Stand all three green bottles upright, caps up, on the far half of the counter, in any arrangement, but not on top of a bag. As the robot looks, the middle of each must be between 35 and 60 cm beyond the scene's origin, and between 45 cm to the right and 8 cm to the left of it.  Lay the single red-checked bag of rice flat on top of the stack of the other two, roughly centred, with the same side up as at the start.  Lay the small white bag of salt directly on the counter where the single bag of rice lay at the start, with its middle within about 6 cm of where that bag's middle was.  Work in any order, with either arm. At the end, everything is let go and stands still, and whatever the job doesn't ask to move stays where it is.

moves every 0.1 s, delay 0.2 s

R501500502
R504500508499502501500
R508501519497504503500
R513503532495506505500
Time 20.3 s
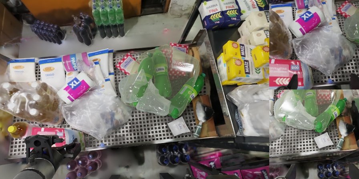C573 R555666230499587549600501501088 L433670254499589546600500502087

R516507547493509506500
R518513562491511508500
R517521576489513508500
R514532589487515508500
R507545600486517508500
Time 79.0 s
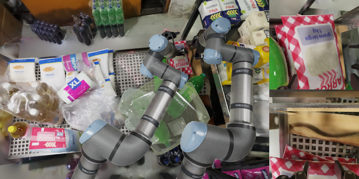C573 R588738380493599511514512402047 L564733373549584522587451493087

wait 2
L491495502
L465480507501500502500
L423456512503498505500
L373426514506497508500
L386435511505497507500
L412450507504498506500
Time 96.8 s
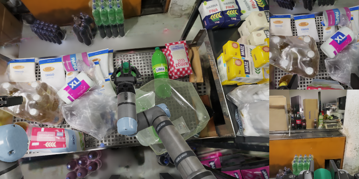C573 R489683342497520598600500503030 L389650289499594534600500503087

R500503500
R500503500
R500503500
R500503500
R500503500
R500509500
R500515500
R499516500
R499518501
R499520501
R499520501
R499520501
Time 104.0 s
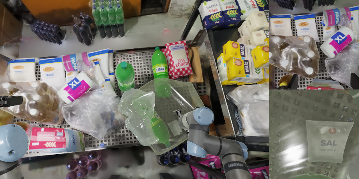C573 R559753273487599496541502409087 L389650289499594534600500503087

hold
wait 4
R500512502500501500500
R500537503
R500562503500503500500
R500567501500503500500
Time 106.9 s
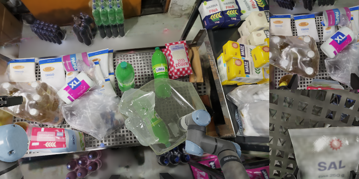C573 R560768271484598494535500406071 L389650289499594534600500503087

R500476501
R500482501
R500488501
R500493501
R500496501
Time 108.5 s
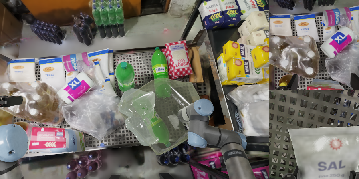C573 R557753283483598495533501406071 L389650289499594534600500503087

R439439588499505501490
R436441579499505502490
R438447567499504502490
R445455553499504502490
R457467538
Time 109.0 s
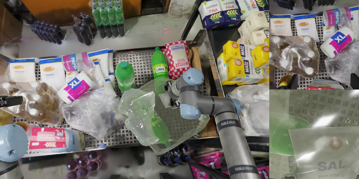C573 R541735311482598495528500404071 L389650289499594534600500503087

R471479524
R483489513
R491496507
R496500503
R498501501
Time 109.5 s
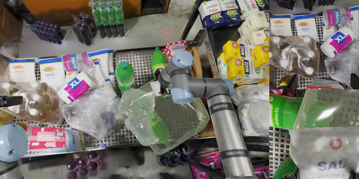C573 R530725322480598495526500403071 L389650289499594534600500503087

R499502500
R499502500
hold
R498503505
R494507518
R487514537500501500490
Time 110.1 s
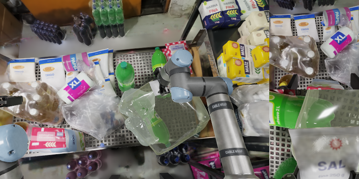C573 R529725322480598495525500403071 L389650289499594534600500503087

R477525559500502500490
R467537577500503500490
R458551590500504501490
R450565596500505501490
R460554574500504501490
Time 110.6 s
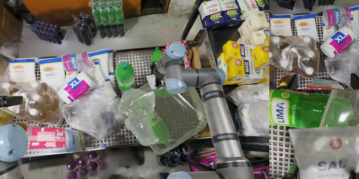C573 R524731335480598495524500403071 L389650289499594534600500503087

R456563571500504501490
R454570565500504501490
R450577561500504501490
R451580554500504501490
R456573543500504501490
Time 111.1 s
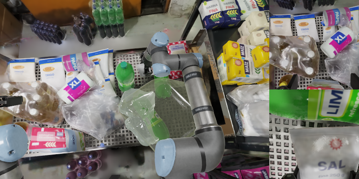C573 R511749360479598496520500402071 L389650289499594534600500503087

R466557530
R478538518
R487522510
R494511505
R497505502
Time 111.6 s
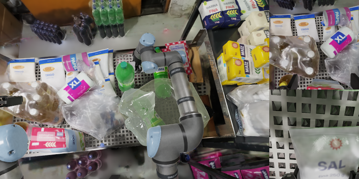C573 R499769372478597496516500401071 L389650289499594534600500503087

R499502501
hold
hold
R500500500500500500517
R500499500500500500517
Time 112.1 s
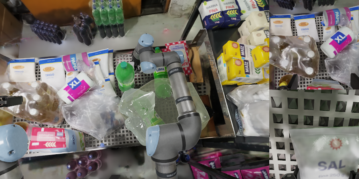C573 R498771373478597496516500401071 L389650289499594534600500503087

R500499500500500500517
R500499500500500500517
R500493500500500500517
R500488500
R500482500
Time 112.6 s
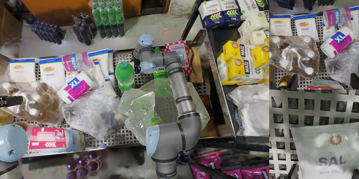C573 R498771373478597497516500401086 L389650289499594534600500503087

R500477500
R500473501
R500473501
R500472501500500500460
R500472501500500500460
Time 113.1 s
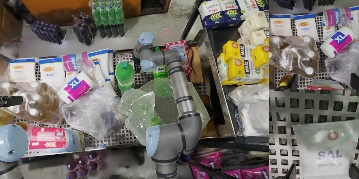C573 R498767373478597496516500401087 L389650289499594534600500503087

R500472500500500500460
R500472500
R500478500500500500468
R500483500501500500483
R500489501
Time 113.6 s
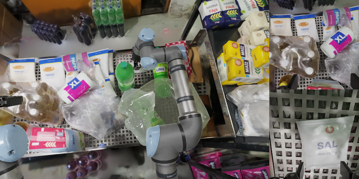C573 R498759373478597496516499401057 L389650289499594534600500503087

R500493501
R500495500
R500497500
R500497500
R500498500
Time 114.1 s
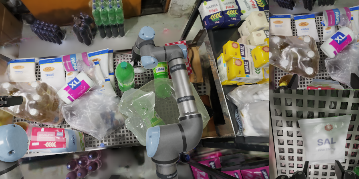C573 R498756373478597496516500401048 L389650289499594534600500503087

hold
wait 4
R501501501500499500500
R503500502501496499500
R506499504503492498500
R510499506505487497500
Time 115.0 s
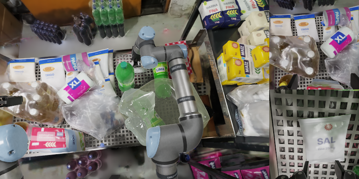C573 R498755373478597497516500401048 L389650289499594534600500503087

R514499508507482495500
R519496511509477494500
R523494514510473492500
R526490516512469490500
R530487518512465488500
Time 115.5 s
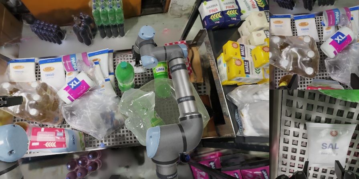C573 R501755375482598499531505405048 L389650289499594534600500503087

R532484520513462487500
R534483521512459485500
R535481522512458484500
R536479522511457483500
R537478522510457482500
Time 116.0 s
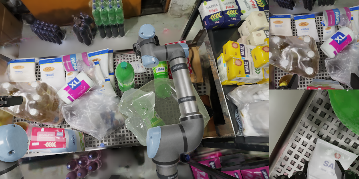C573 R509752380493600507564510424048 L389650289499594534600500503087

R537477521509457481500
R536477520507458480500
R535476519506460480500
R533476517504463480500
R531476516503466481500
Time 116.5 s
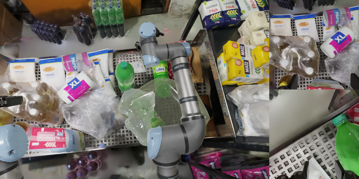C573 R520745386507598517592501460048 L389650289499594534600500503087

R529477514502469482500
R526479513502473484500
R522481510501477486500
R518484508501482489500
R514489506500487492500
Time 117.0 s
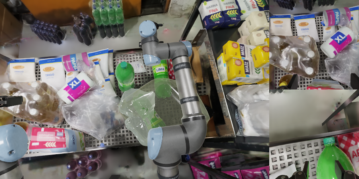C573 R528739391518595524598483494048 L389650289499594534600500503087

R509493504500492495500
R506496502500495497500
R504497502500498498500
R503498501
R502499501
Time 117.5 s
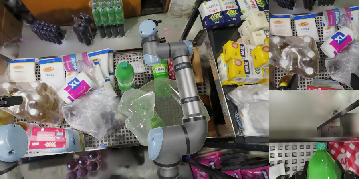C573 R532736392522594527597475507048 L389650289499594534600500503087

hold
hold
R501503500
R500503499
hold
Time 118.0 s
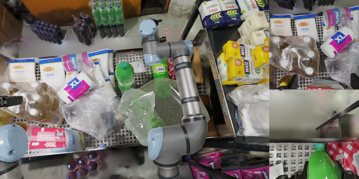C573 R532735393523593527596474508048 L389650289499594534600500503087

hold
hold
hold
R500498500
R500497501
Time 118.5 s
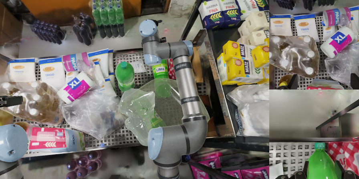C573 R532736392523594527596474508048 L389650289499594534600500503087

R500497501
R500497501
R500497501
hold
hold
hold
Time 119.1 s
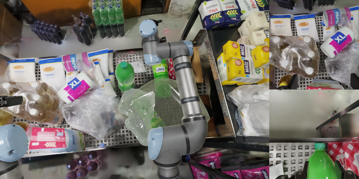C573 R532735393523593527596474508048 L389650289499594534600500503087

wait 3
R502510503501499499500
R507530511503499498500
R513556520505498496500
R519579526507498494500
R522589526508498493500
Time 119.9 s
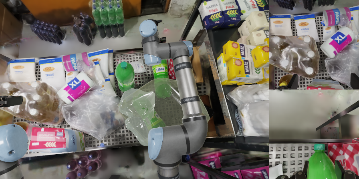C573 R533737394523593528596473508048 L389650289499594534600500503087

R520579521507498493500
R515557514505498495500
R509536507503499497500
R505520503
R502511501
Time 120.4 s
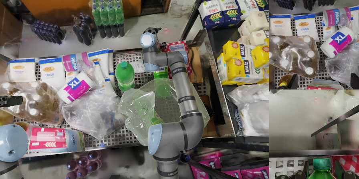C573 R538759400528589535594467508048 L389650289499594534600500503087

R501507500
R501504500
R501503500
hold
hold
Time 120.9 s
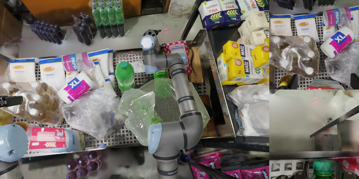C573 R539762401529588536594466508048 L389650289499594534600500503087

hold
R500499500500500500460
R499499500500500500460
R499499500500500500460
R499499500
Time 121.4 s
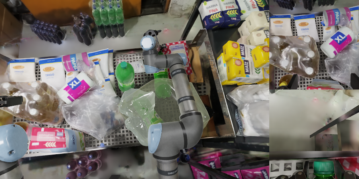C573 R539763401529589536594466508048 L389650289499594534600500503087

R499498500500500500461
R499499500500500500467
R499493499502500500467
R499487498505500500468
R499481497507500501490
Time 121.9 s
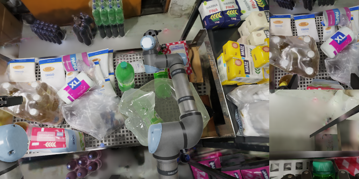C573 R540762401529589536594466508033 L389650289499594534600500503087

R500476496508500501490
R500472497510500501490
R500471497510500501490
R500470497510500501490
R500470497510500501490
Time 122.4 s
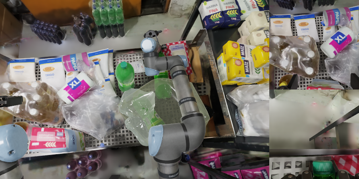C573 R539759400529586541594466506032 L389650289499594534600500503087

R500475498508500501490
R500481499506500500490
R500486500504500500490
R500489500
R500491501
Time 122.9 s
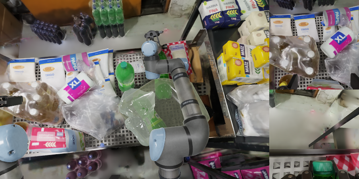C573 R540753399528583548594466503032 L389650289499594534600500503087

R500492501
R500493501
R500495501
R500497500
hold
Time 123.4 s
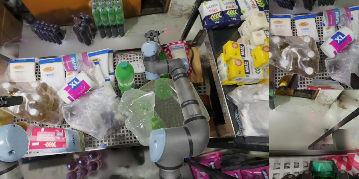C573 R539751399528582549594466503032 L389650289499594534600500503087

hold
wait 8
R500499501501500501490
R499493503503499503490
R497483506508498507490
R496468509514497511490
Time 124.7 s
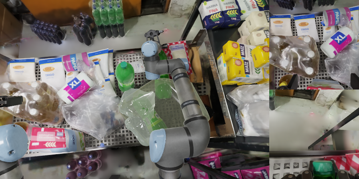C573 R539750399528582550594466502032 L389650289499594534600500503087

R495451511520496515490
R493436510525494518490
R492422506529492520490
R490409499532489521490
R490399491534487521490
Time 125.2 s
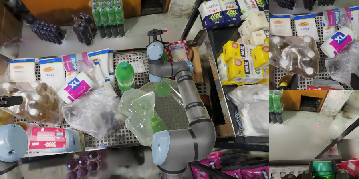C573 R538741401517577562597477502032 L389650289499594534600500503087

R489393480535486519490
R489391470536485517490
R489394461534484515490
R489401455532485512490
R490412453529486509490
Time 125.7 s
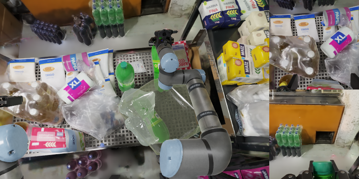C573 R534713398493552585599496510032 L389650289499594534600500503087

R491427456524488507490
R493445465518491504490
R496463475512494503490
R498476485507496501490
R499484492504498501490
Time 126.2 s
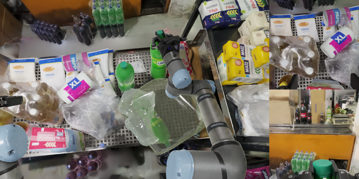C573 R531690386477526594597501523032 L389650289499594534600500503087

R500488496503499500490
R501489498
R501491498
R501492499
R501494499
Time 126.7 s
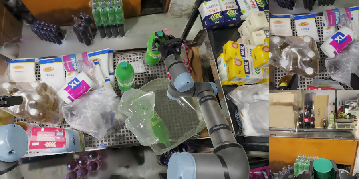C573 R531687383475523594597501526031 L389650289499594534600500503087

R500496500
hold
hold
hold
hold
